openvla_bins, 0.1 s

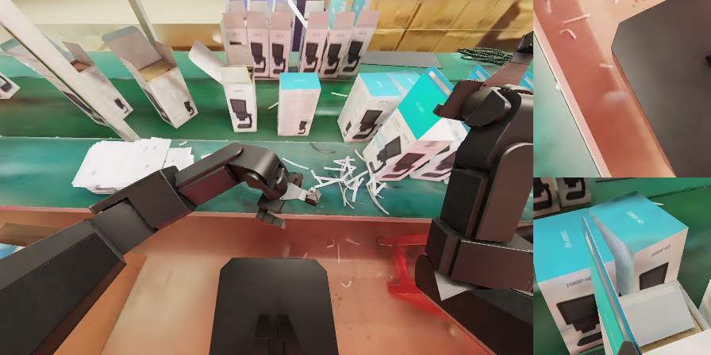R 419 -185 373, 31 -58 76, 94 28 -17, 0. L 62 86 455, 43 63 65, -46 77 -44, 99. Base. Camera 600, -1 -50 -86

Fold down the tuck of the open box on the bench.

132 128 128 126 128 129 0 128 128 128 128 128 128 253 128 128 128
